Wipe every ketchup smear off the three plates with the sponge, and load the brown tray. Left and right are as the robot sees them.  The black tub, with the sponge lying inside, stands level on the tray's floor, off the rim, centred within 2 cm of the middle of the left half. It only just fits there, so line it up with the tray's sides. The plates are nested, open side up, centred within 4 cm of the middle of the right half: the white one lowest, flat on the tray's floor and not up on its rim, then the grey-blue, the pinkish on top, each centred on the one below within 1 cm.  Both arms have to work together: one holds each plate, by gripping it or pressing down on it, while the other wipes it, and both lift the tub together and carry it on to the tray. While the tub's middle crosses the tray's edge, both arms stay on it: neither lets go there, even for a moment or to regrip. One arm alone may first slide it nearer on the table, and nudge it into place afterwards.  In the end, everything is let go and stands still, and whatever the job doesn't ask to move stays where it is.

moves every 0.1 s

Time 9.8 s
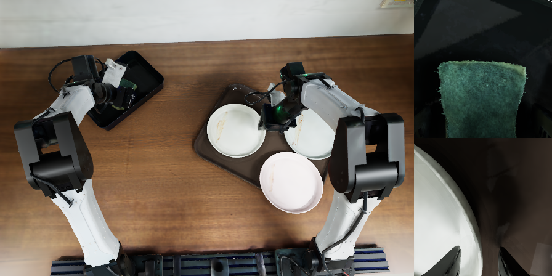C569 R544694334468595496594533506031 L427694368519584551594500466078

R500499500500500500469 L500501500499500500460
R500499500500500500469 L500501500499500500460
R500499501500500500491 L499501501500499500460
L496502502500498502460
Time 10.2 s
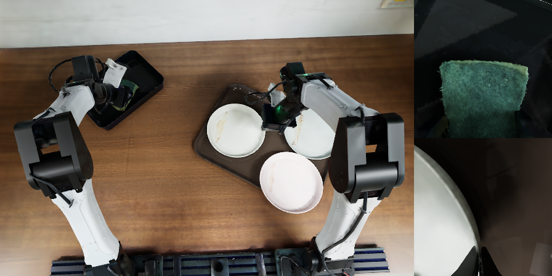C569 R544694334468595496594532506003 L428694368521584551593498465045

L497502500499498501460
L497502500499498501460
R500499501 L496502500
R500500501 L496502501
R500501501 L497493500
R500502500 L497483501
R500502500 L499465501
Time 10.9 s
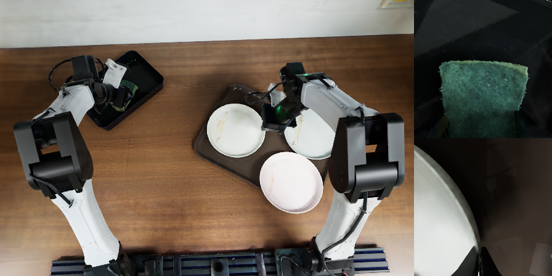C569 R544694334468595496594532506003 L428694367520585548594498465045

R500503500 L500448503
R500503500 L513440505505499501490
R500503500 L525433509510498501490
R500503500 L548437505513498501490
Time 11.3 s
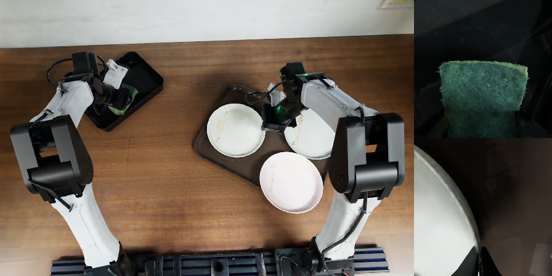C569 R544694334468595496594532506003 L429691362517590541594497467044

R500503500 L567446497512498499490
R500503499 L577458491511497497490
R500503499 L579465489510496496490
R500502499 L578467488509494495490
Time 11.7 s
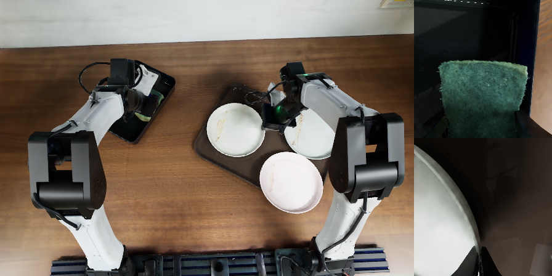C569 R544694334468595497594532506003 L455687353515589542593501464044

R500502498 L577467489509493495490
R500502498 L578467489510493495490
R500502498 L579467489510493494490
R500502498 L579467488510493493490
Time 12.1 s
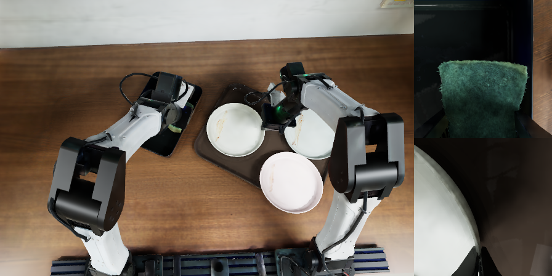C569 R544694334467595497594533506003 L480688344512590543594504465044

R500502498 L579468488509492492490
R500502498 L579468489510492492490
R501501499 L582469489509492491490
L592476486507497487490
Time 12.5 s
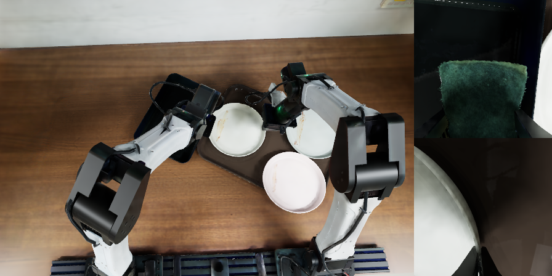C569 R545694334468595497594532506003 L492686340496586551596518477044

R498501499 L604485482504502482490
R496501499 L598502480500505478490
R492501498 L596514478496510475490
R489502498499499503497 L591527476493513473490
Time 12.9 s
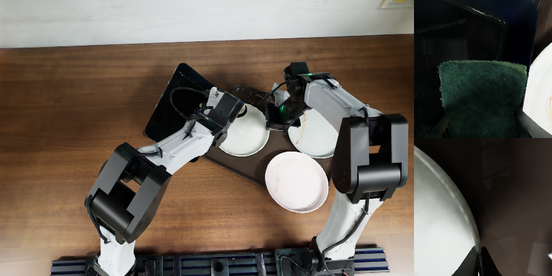C569 R547694334471596497596529505003 L497685342484579559596527490044

R487502498499499504497 L587538473490515473490
R486502498499498505497 L581541463487509473490
R486502498499498505497 L577544452484502474490
R486502498499498505497 L572544448481503476490
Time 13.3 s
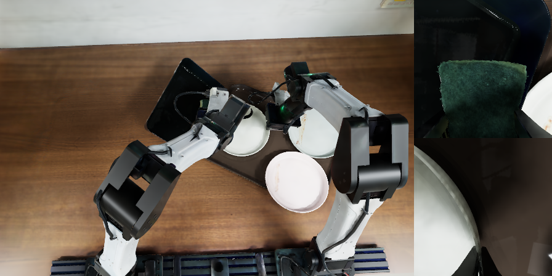C569 R548694334471596498596529505003 L498685345478571567597523508044

R486502498499498505497 L570543449479506476490
R486502498499498505497 L566543459475524478490
R486502498499498505497 L562543469472540480490
R486502498499498505497 L570543473469552483490
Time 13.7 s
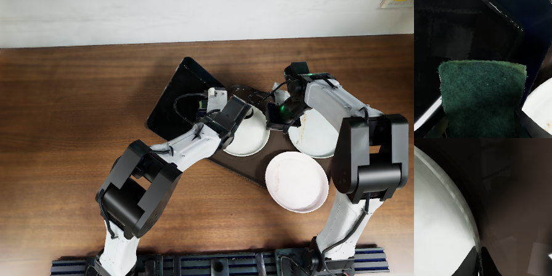C569 R548694334471596498596529505003 L498686346480573565598519508044

R486502498499498505497 L577543475469559486490
R486502498499498505497 L579541471472555486490
R486502498499498505497 L579540467474549485490
R486502498499498505497 L565540457478530483490
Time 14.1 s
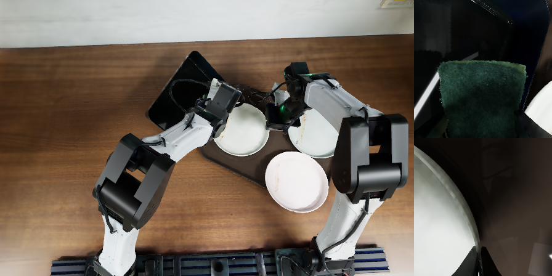C569 R547694334471596498595529505003 L499687350490578562597523488044

R500500500500500500497 L500500500500500500490
R500500500 L500500500500500500490
L503502498
L506502498
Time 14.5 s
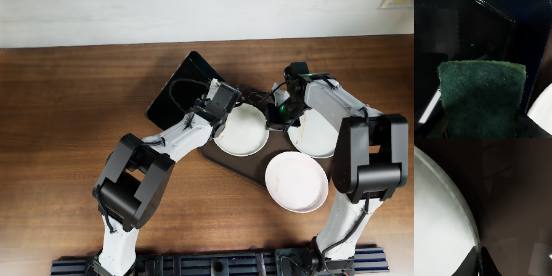C569 R547694334471596498595530505003 L498687350489578562596524487044

L506502497
L506502498
L505500498
L504499499
L502496500
L500494501
L498492502
L498490503499501497490
L496489504499502497490
L494487506500502497490
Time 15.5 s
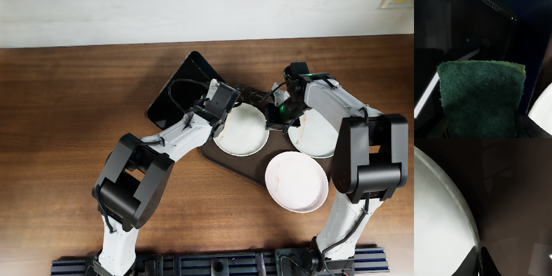C569 R547694334471596498595530505003 L498687350489579561596524486044

L493485508501502497490
L491484509
L490483509
L489482510
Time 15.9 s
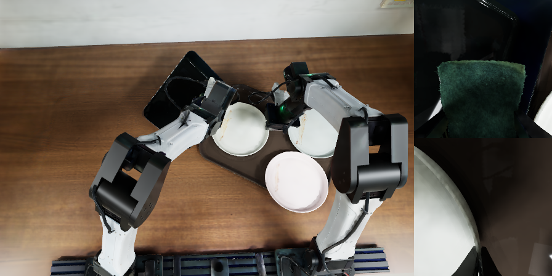C569 R547694334470596498595530505003 L496686351490579560596524485044

L490481509
L492480508
L495476507
L499473505
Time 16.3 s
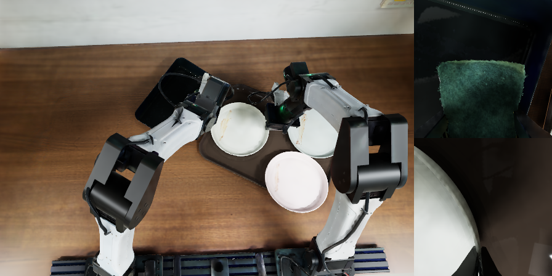C569 R547694334470596498595530505003 L491684352487579560596525487043

L504470504499502494490
L510465505499504489490
L512459508498505482490
L515452511497505475490
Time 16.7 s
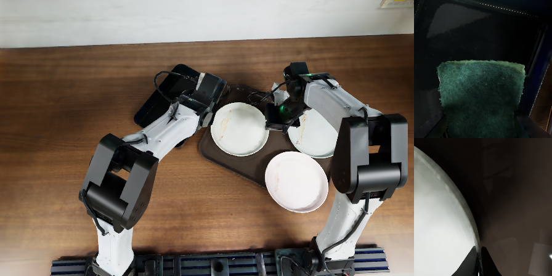C569 R547694334470596498595530505003 L489684349490586551596521483043

L516449515500504475490
L519445518504504476490
L521445518508503480490
L520446518510502484490
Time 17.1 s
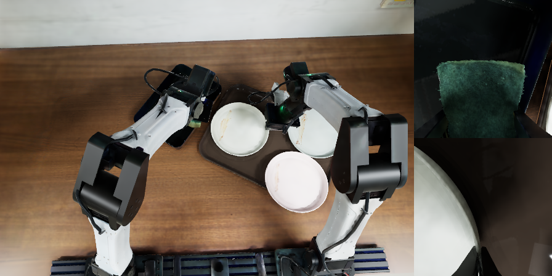C569 R547694334470596498595530505003 L489684348501590543598508480043

L517447519511501487490
L515448519511500488490
L514448520511500489490
L513448520511500489490
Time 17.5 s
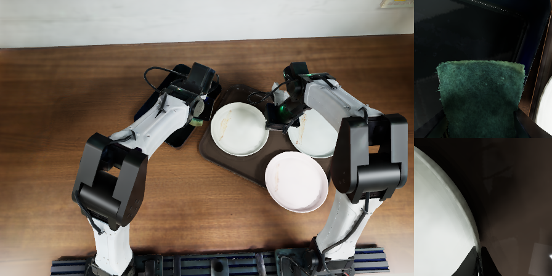C569 R547694334470596498595530505003 L491682349504590543598505480043

L511454517511500491490
L506469510507499494490
L503488505503499497490
L501500503
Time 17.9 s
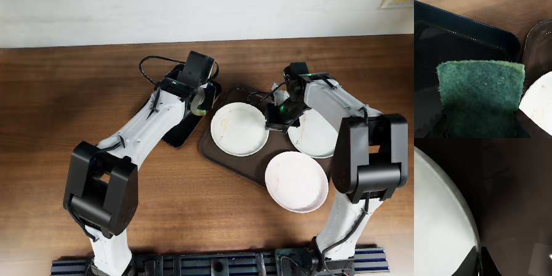C569 R547694334470596498595530505003 L493670352511585551598499480043

L500503501
L500503501
L500504501
L499504501
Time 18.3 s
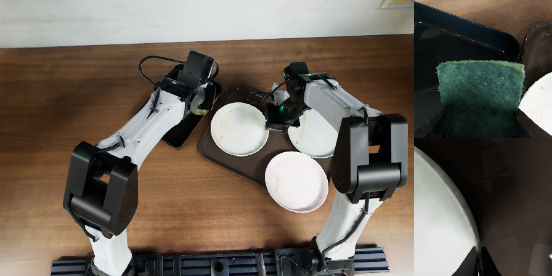C569 R547694334470596498595530505003 L493670353512585551598498480043

L499504500
L499504500
L499504500
L499504500
L499504500
R499500500 L506506495
R498500500 L513508491500501501490
R496501500 L525513481499502502490
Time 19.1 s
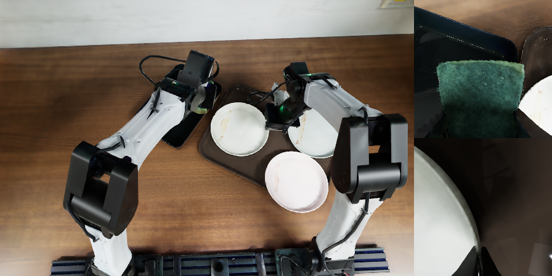C569 R547694334470596498595530505003 L495669353513584553598498480043

R494501500 L537519469498503503490
R493501500 L543525461497503504490
R492502499 L541525461497502504490
R494502499 L535524464498500504490
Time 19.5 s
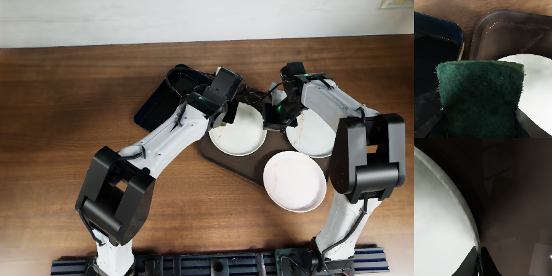C569 R545694334470595498595530505003 L511672344516584552597498474043

R495502499 L531524467498499504490
R497502499 L521525473498498505490
R498502499 L513524478498498505490
R499502499 L502520486498498505490
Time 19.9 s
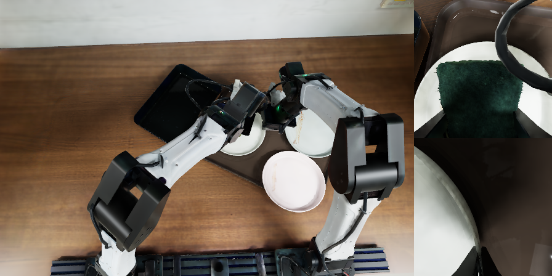C569 R544694334470595498595530504003 L520675338516583553596499473043

R499502499 L496517490498498505490
R499502499 L495516492498498504490
R499502499 L495516491498499504490
R499502499 L495517491497499504490
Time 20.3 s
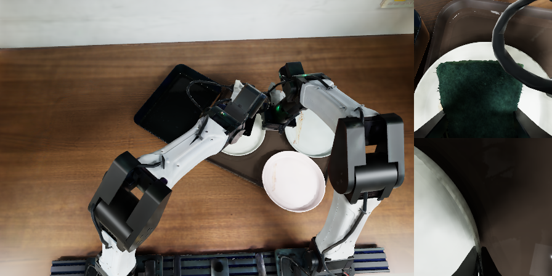C569 R544694334470595498595530504003 L520675338515583553597499475043

R499502499 L495517490497500505490
R499502499 L497513492498500504490
R499502499 L498509494498500503490
R499502498 L498505497
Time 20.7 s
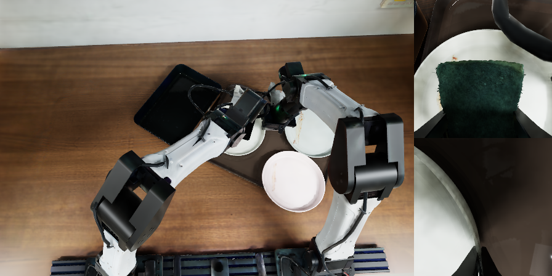C569 R544694334470595498595530504003 L520678336512585552597501475043

R499502499 L498502498
R500502499
R500502498
R500502498
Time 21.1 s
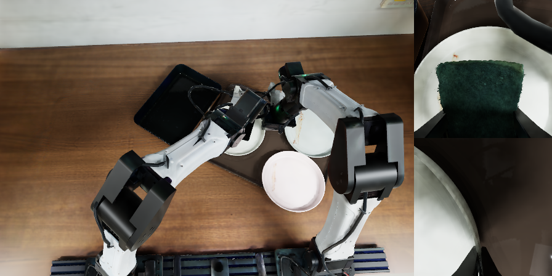C569 R544694334470595498595530504003 L519679335512585551597502475043

R500502498
R500502498
R500502498 L500506501
R500502499 L501513501
R500502498 L501526503
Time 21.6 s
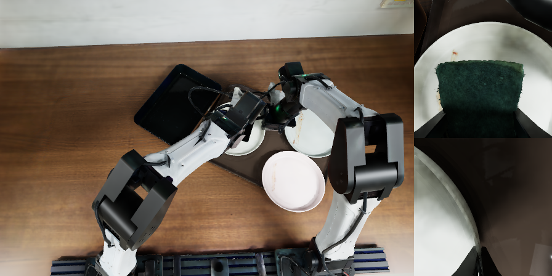C569 R544694334470595498595530504003 L519680335511585551597502475043

R500502498 L501535504
R500502498 L500538503500499500490
R500502498 L499537502500497500490
R500502498 L497524498500487500490
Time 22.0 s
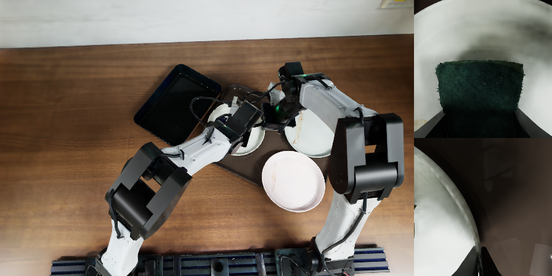C569 R544694334470595498595530504003 L519693336511585551597502476043

R500502498 L495514493500477500490
R500502498 L491513493498481500490
R500502498 L488512496497488500490
R500502498 L485513506494506500490
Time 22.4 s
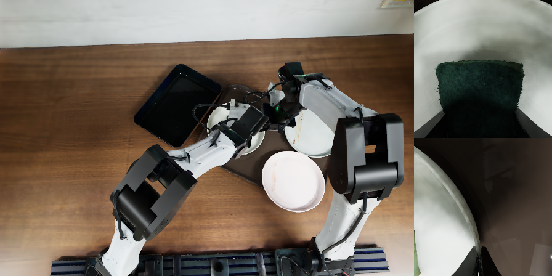C569 R544694334470595498595530504003 L519693335504584554600501491043

R500502498 L483513515493520502490
R500502498 L493514516491531504490
R500502498 L503514516491537504490
R501502498 L503514513493528503490
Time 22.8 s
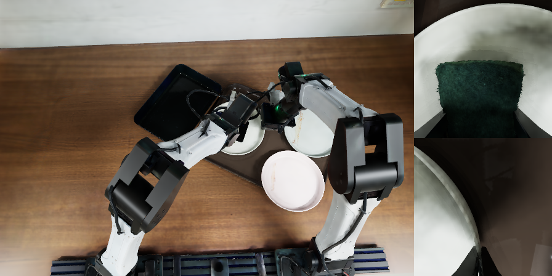C569 R544694335470595498595530504003 L518693340514587548595503468043

R501502498 L502514507495519501490
R501502498 L492514497496502500490
R501502498 L482514491498488499490
R501502498 L484514482499478499490
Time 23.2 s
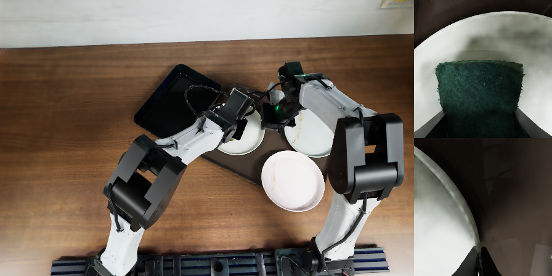C569 R544694335470595499595530504003 L518693341517586548593501463043

R501502498 L485514473499471500490
R501502498 L492513472499469501490
R501501498 L499513473499470500490
R501502498 L496513487497489500490
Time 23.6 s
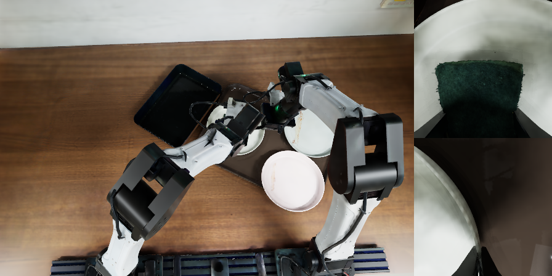C569 R544694335470595498595530504003 L517693335502584555600504492043

R501501498 L492513503494507499490
R501501498 L494514513491523500490
R501502498 L500514517490533501490
R501502498 L509514515491536502490
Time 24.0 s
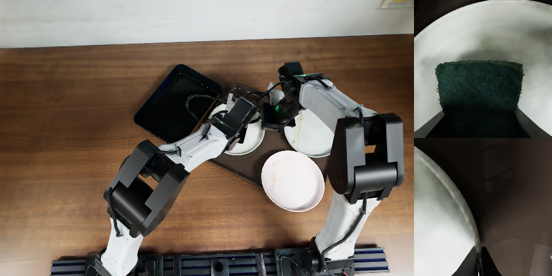C569 R544694335470595498595530504003 L516693338508585551598503480043

R501501498 L519515510492537502490
R501501498 L518515496496519500490
R501502498 L514514486500501497490
R501502498 L507506481501490496490
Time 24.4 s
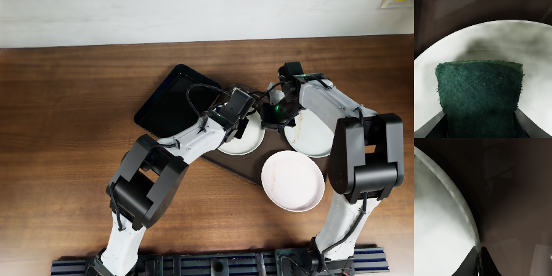C569 R544694335470595498595530504003 L519693342515585551593504465043

R501501498 L503496478500485497490
R501501498 L501477481498489498490
R501501498 L501456489499493497490
R501501498 L494443498501496496490
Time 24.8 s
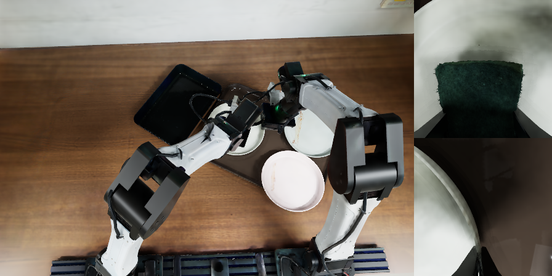C569 R544694335470595498595530504003 L517691334507588546596507473043

R501501498 L491432509505498493490
R501501498 L472433517508499492490
R501502498 L453440519508500491490
R501501498 L435456515506501494490
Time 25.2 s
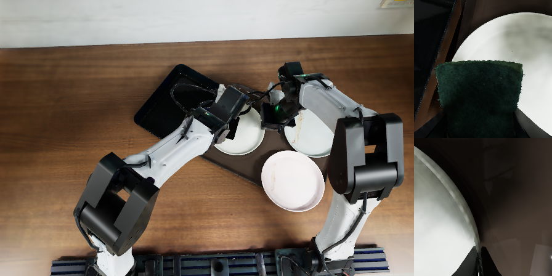C569 R544694335470595498595530504003 L504677336507587549598504478043

R501501498 L432470508504503496490
R501501498 L451478504503506497490
R501501498 L469478504503507497490
R501502498 L489479505504507496490
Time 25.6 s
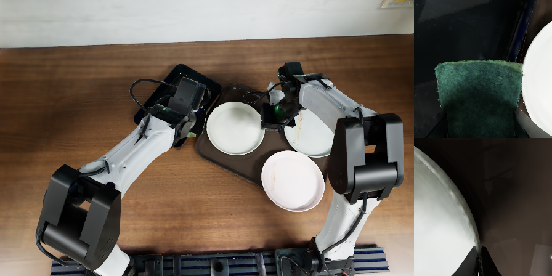C569 R544694335470595498595530504003 L486675337506587549598504480042

R501501498 L500481503504507496490
R501501498 L503483502504505496490
R501501498 L503483503504504496490
R501501498 L503482504505503496490
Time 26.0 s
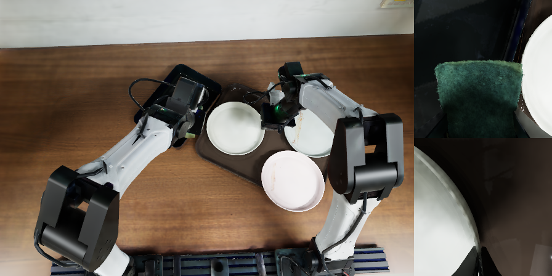C569 R544694335470595498595530504003 L486675336508587548597503477042

R501501498 L502481504505503496490
R501502498 L502484504504502497490
R501502498 L501491503503502498490
R501501498 L501497502
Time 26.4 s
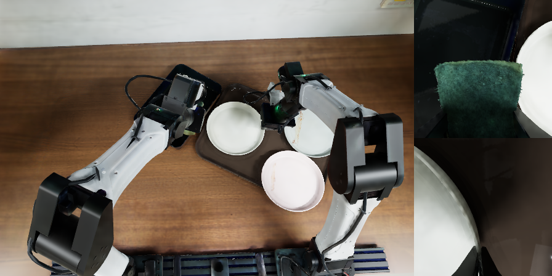C569 R544694335470595498595530504003 L487670337512585551597501475042

R501501498
R501501498
R501502498
R501501498
R501502498499500500529
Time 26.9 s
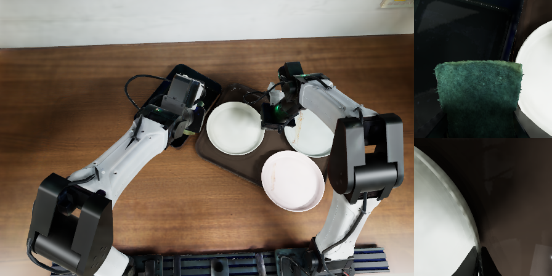C569 R544694334470595498595530504008 L487670337513585551597501474042

R501501498499499500529
R501500500500500500518
R500500500500500500500
hold
